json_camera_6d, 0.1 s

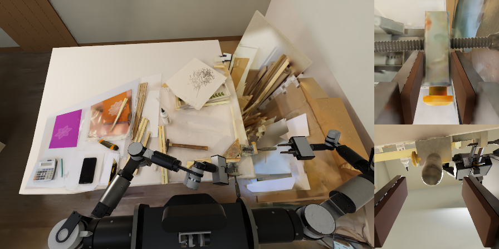R 579 150 1041, -100 5 1, 3 82 -57, 41. L 250 280 963, 66 34 67, 1 89 -46, 19. Camera 1038, -2 -46 -89
{"right": {"position": [0.579, 0.150, 1.041], "rotation": [0.034, 0.573, 0.819, 0.032, 0.818, -0.574], "gripper": 0.041}, "left": {"position": [0.250, 0.280, 0.963], "rotation": [0.749, -0.312, -0.585, 0.013, 0.889, -0.458], "gripper": 0.019}}

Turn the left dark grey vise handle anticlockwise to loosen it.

{"right": {"position": [0.577, 0.170, 1.032], "rotation": [-0.048, 0.867, 0.496, 0.029, 0.497, -0.867], "gripper": 0.042}, "left": {"position": [0.251, 0.280, 0.962], "rotation": [0.749, -0.313, -0.585, 0.013, 0.889, -0.458], "gripper": 0.007}}
